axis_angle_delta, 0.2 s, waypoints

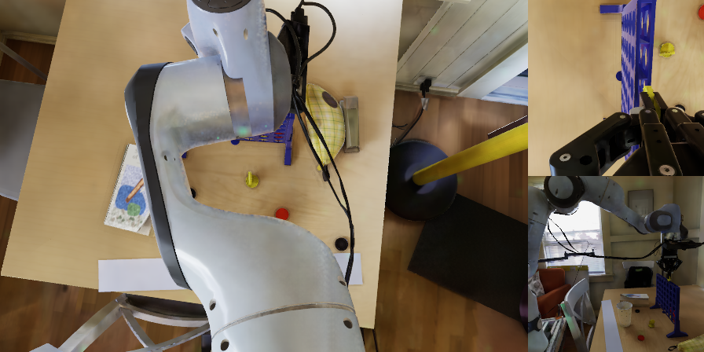R 664 65 272, -2 -1 -100, -99 13 2, 6. Camera 420 41 968, 16 -1 -99, -6 -100 0

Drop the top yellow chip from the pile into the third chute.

position: 0.2 -0.1 -0.4; rotation: 0.12 -0.99 0.01 1.1; gripper: 0.0
